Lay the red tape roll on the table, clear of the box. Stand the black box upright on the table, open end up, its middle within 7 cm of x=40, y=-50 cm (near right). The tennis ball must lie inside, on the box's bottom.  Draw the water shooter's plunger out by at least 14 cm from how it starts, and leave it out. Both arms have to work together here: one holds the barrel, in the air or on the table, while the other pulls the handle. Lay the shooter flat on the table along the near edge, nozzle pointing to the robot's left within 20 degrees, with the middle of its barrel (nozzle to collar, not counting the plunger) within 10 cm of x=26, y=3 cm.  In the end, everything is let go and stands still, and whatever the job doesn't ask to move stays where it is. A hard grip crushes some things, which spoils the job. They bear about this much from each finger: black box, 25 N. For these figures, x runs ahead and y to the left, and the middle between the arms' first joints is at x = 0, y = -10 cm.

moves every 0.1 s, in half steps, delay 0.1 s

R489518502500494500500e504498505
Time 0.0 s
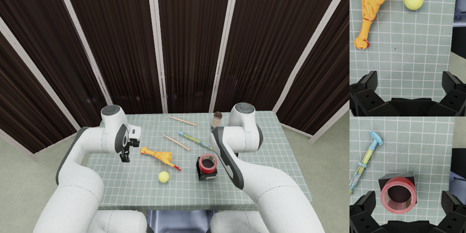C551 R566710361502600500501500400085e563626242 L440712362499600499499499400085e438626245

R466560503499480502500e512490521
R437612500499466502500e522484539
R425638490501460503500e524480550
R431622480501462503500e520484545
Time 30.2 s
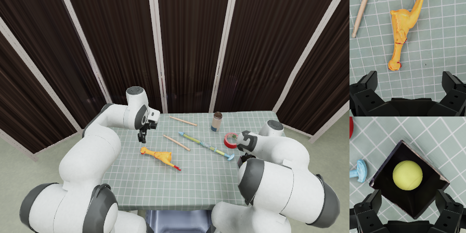C551 R611751370500600500574500433070e568619285 L462714392499600499481499402085e439619280

L627562609500518500500e548524642
L632576598500518500500e557538636
L638586585500518500500e567552626
L640594572500518500500e574562611
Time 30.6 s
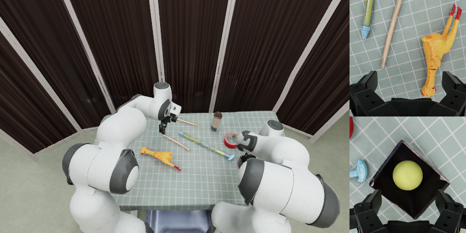C551 R611751370500600500574500433070e568619285 L489728413500600499467499406085e449625308

L633600557500518500500e574570597
L622600545501516498500e570574582
L612596528501514498500e564572563
L596586515500512500500e558566547
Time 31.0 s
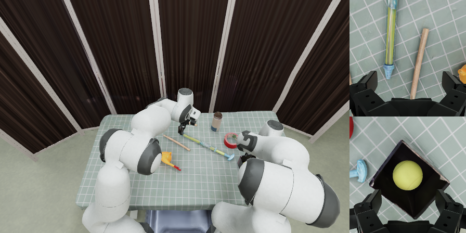C551 R611751370500600500574500433070e568619285 L516749423500600500455500411085e464638326

L576572509500508500500e548558536
L555552508500506500500e535544524
L530528506e518524512
L509508504e507508505
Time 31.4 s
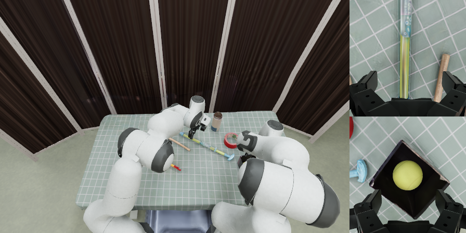C551 R611751370500600500574500433070e568619285 L531763424500600500449499414085e473649333

hold
hold
hold
hold
L502510501500502500460
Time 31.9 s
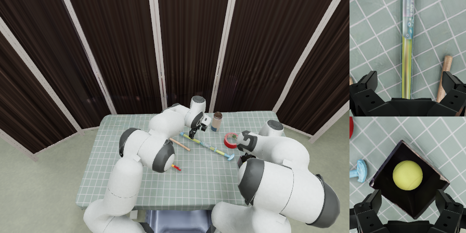C551 R611751370500600500574500433070e568619285 L531764425500600499449499414085e474650334

L501520503500502500460
L503540507500502500460
L505552511503502499468
L506556509503502499478
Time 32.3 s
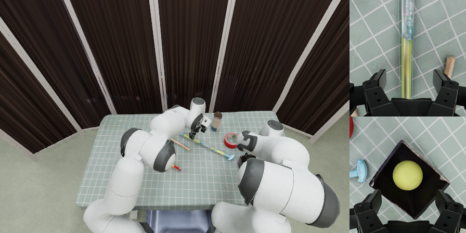C551 R611751370500600500574500433070e568619285 L531769425500600499448499414057e474652335

L503552507500502500488
L502528504
L503524507
L501526503
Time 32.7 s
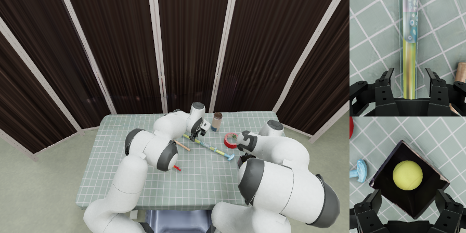C551 R611751370500600500574500433070e568619285 L532778426500600499448499415040e476658338

L501528503
L502520504503500499460
L502506504501500498460
L502502501500500500463
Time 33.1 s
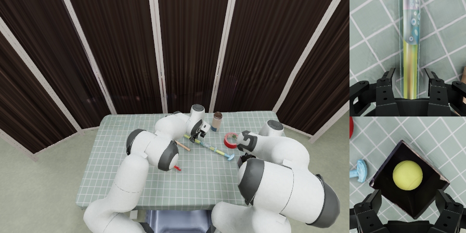C551 R611751370500600500574500433070e568619285 L532782426500600500448500415032e477660339

L500504500500500500473
L500502500500500500475
L500500500500500500475
L500480500500500500475
L500460500
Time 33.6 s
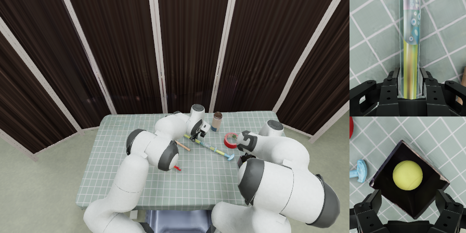C551 R611751370500600500574500433070e568619285 L532782426500600500448500415025e477659339

L498464499
L498488499
L498510499
L501506503
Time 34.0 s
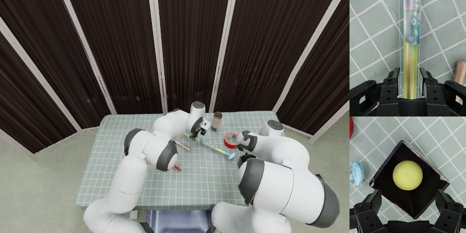C551 R611751370500600500574500433070e568619285 L532777426500600499448499415025e476657338

L501496503
hold
hold
hold
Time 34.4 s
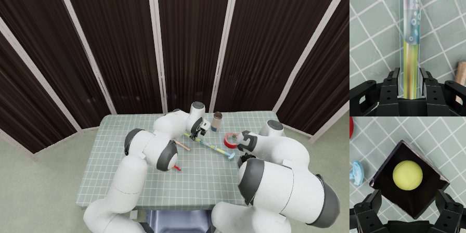C551 R611751370500600500574500433070e568619285 L532777426500600500448500415025e476656338

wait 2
L491488484500496500490
L481474468499492502490
L472460449497490501490
L470456445497490501490
L468460444497490501490
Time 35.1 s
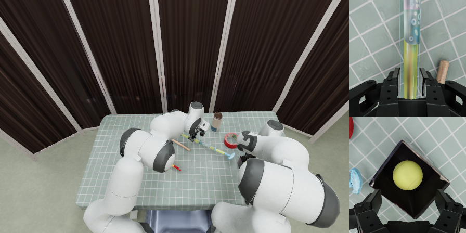C551 R611751370500600500574500433070e568619285 L528771419499600498452498412025e473650334

L479476464500492500490
L483480469500494500490
L480484465497492501490
L471478451497490501490
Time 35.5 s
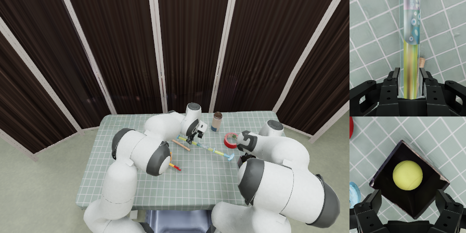C551 R611751370500600500574500433070e568619285 L523766411499600497457497410025e470641327

L469474450497490501490
L470484448500490500490
L472492449500490500490
L470498448498490499490
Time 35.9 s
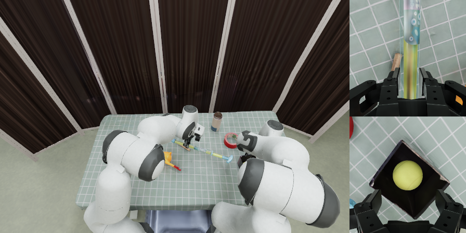C551 R611751370500600500574500433070e568619285 L517762401499600495464495407025e465635320

L469496450497492501490
L471498451497492501490
L472498449499490502490
R488502497498504499470 L472500449500490500490
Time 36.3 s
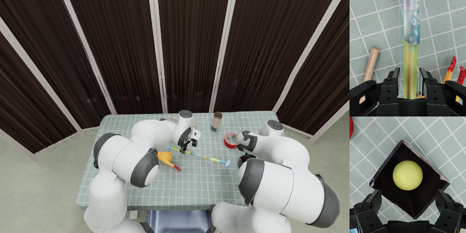C551 R611751370500600500574500433070e568619285 L511762391498600493469493405025e461630314

R477502491498508499470 L469500450498490499490
R457504485497514498473 L470500448498490499490
R448504481495518497483 L472498449498492499490
R441506479495520497493 L472498449500492500490
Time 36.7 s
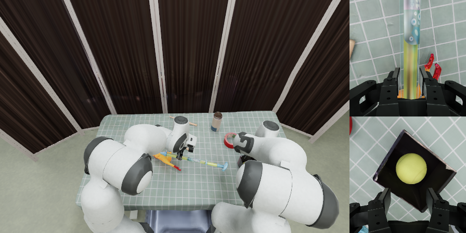C551 R605752369500600498568499427043e566619284 L505762381499600492476492403025e457626308

R443506480495520497500 L470498448497490501490
R447504478495520497500 L470498448497490501490
R444504479494520498500 L472498449497490501490
R443506480494520498500 L472500449500490500490
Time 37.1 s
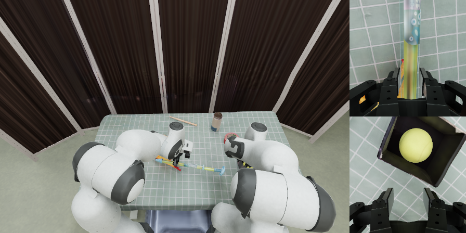C551 R594753365502600494557494418040e562618281 L499762370499599490482490402025e453622301

R445506482495520497500 L472504449500490500490
R446506480495522497500 L472514452498490499490
R444504479497522498500 L474520453497490501490
R444504479497520498500 L478532461497490501490
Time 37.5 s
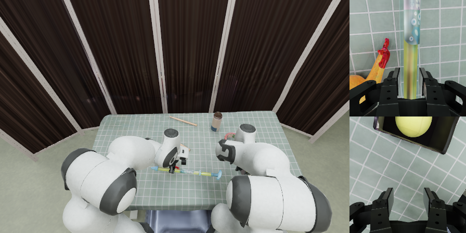C551 R582755362502600490543490410040e559618278 L493764360499599488489488401025e449621296

R443506480495520497500 L480536462498490499490
R443506480494520498500 L484544470498490499490
R445506482494520498500 L486550474498490499490
R446506480495520497500 L494542484498492499490
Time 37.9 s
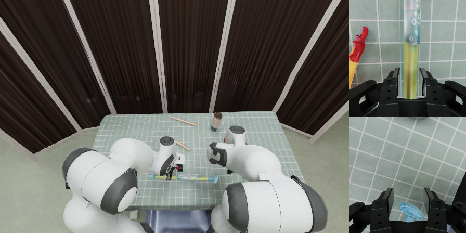C551 R571756358501599486529487405040e557619276 L488771353499599487496487401025e450621297

R444506479495520497500 L496530488500494500490
R444506479495520497500 L499512494
R452506482496520499500
R469504489498512499500
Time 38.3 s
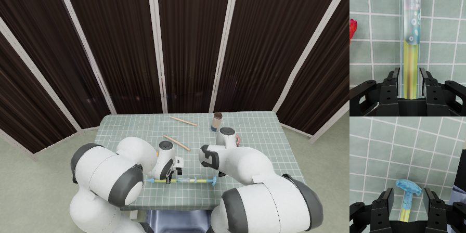C551 R559758354501598483514483402040e555619275 L487777351500599486499486401025e453622300

R475502490498508499500
R476502489497510498500
R472502488497510498500
R478502493498508499500
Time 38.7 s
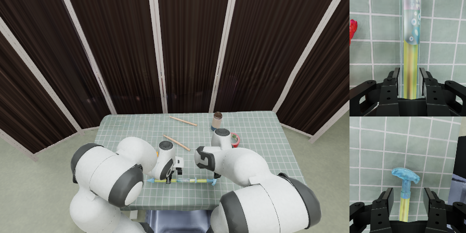C551 R553759352500598481506481402040e554619275 L487777351500599486499486401025e453622300

R486502495498506499500
R487502494498506499500
R486502493
R485502494498504499500
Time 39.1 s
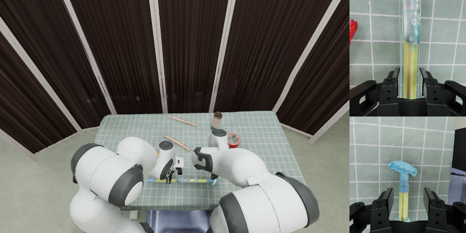C551 R551759351500598480502480402040e554619275 L488777351500599486499486401025e453622300

R487502494498506499500
R492502494
R497500498
hold
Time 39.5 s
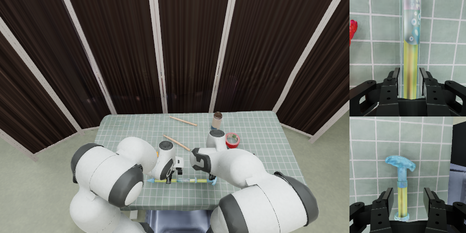C551 R548759351500598480499480402040e553619275 L488777351500599486499486401025e453622300

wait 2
R498508499
R497518498
R495538497
R497548498
R500534500
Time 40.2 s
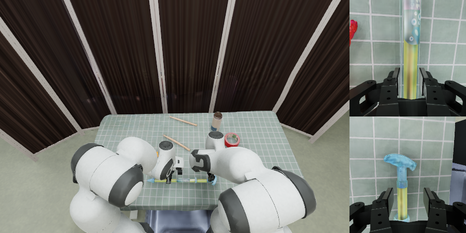C551 R547764350500598479499479402040e554619279 L488777351500599486499486401025e453622300

R501526503
R501524503
R498532499
R500524500
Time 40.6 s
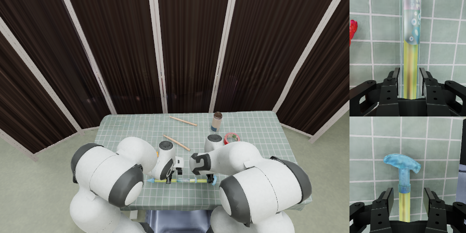C551 R546770350500598479499479402040e556619287 L488777351500599486499486401025e453622300

R503514502
R502512501
R501518498
R503518499
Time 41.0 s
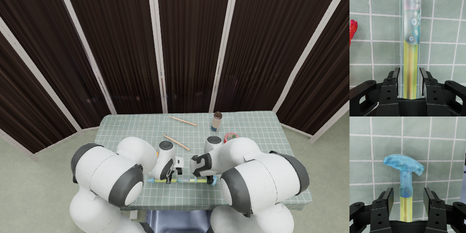C551 R546774350500598479499479402040e557620292 L488777351500599486499486401025e453622300

R502514501
R502512501500500500460
R500510500500500500460
R502506501500500500464
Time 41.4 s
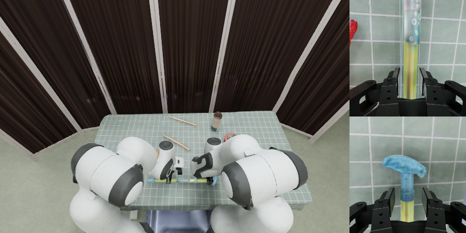C551 R547776350500598479499479402032e559621296 L488777351500599486499486401025e453622300

R502502501500500500473
R502500501500500500481
R502500501500500500481
R512500501500500500481 L490500500
R522500500 L478500500
R540500498 L458500501
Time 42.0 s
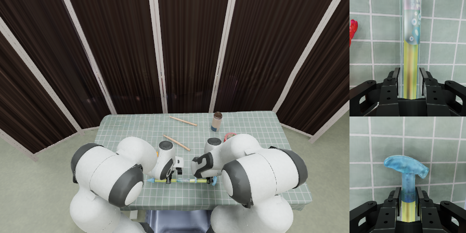C551 R547777350499598479498479402019e559621297 L487777351500599486499486401025e452622300

R550500498 L445498499
R556500497 L441498501
R554500498 L444498500
R553500497 L447500500
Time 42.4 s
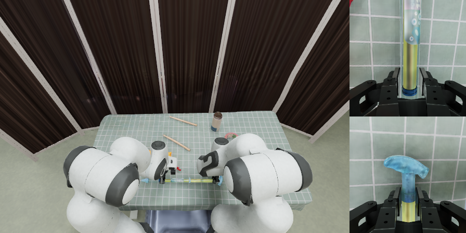C551 R557777350499598479498479402019e561621297 L477777351500599486499486401025e449621299

R554500498 L444500500
R543510498 L458516501
R531522497 L474530499
R511524498 L491530499
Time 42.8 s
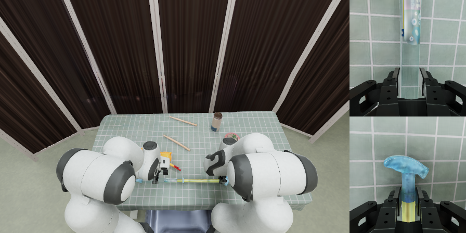C551 R566778350499598479498479402019e564621297 L468778351500599486499486401025e447621299

R506516499 L497518501
hold
hold
R501498498500498500523 L500498500500500500517
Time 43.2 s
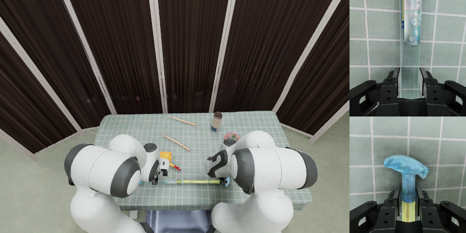C551 R567781350499598479498479402019e567622301 L467782351500599486499486401025e449622303

R501496498500498500523 L500498500500500500517
R501476498500498500523 L500478500500500500517
R500456500501500498514 L500458500498500499511
R497420501500500500505 L499420497
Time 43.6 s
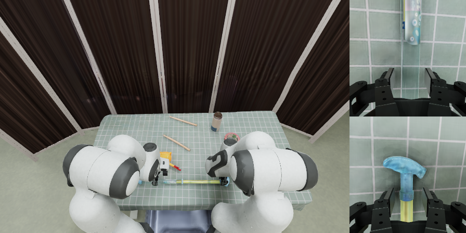C551 R568778350500598479499479402039e565621297 L468779352500599486499486401041e447622300

R495400497 L495400497
R495414497 L496414495
R497440498 L496442495
R496482499 L498482496
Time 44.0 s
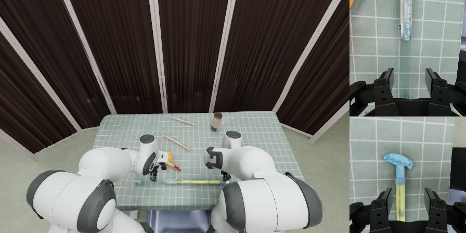C551 R567761350500598479499479402042e555619277 L468762352501599486499486401042e437618282

R499494502 L498496499
hold
hold
hold
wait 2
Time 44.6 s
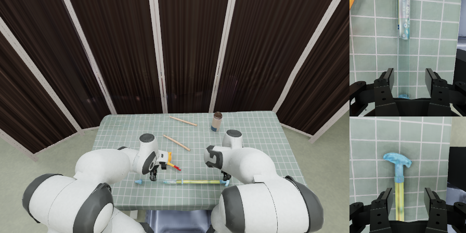C551 R567760350500598479499479402042e555619275 L468760351500599486499486401042e436618280

hold
hold
hold
hold
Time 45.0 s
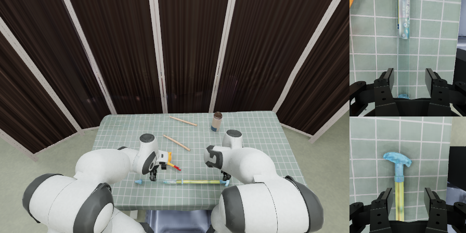C551 R567760350499598479499479402042e555619275 L467760351500599486499486401042e436618280

hold
hold
hold
hold
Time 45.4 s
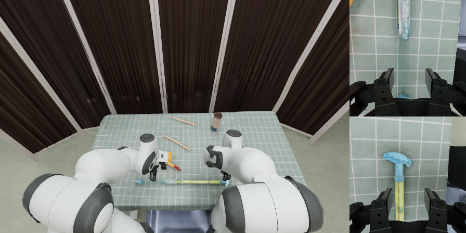C551 R567760350499598479499479402042e555619275 L467760351500599486499486401042e436618280

hold
hold
hold
hold
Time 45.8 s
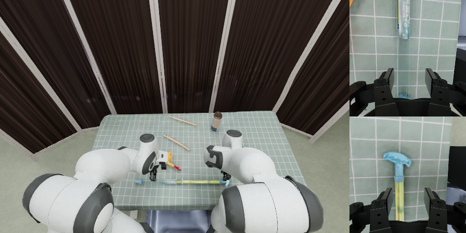C551 R567760350499598479499479402042e555619275 L467760351500599486499486401042e436618280

done
